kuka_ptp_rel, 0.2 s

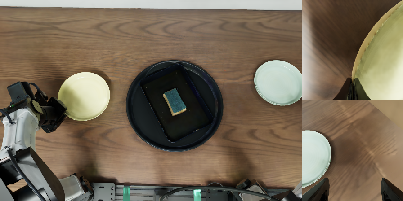R joints -53 68 44 -17 -10 -8, 240 -512 189, 59 -48 -65, -64 -77 0, 55. L joints 30 85 47 -41 20 -22, 260 338 71, 30 -20 -93, 72 -60 36, 3. Camera 31 22 915, 32 2 -95, 3 -100 -1

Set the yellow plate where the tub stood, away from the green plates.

R: GRIP(54.6)
L: PTP_REL {A1 -0.19, A2 2.70, A3 -3.15, A4 5.68, A5 -0.14, A6 -0.42}
L: GRIP(0.0)
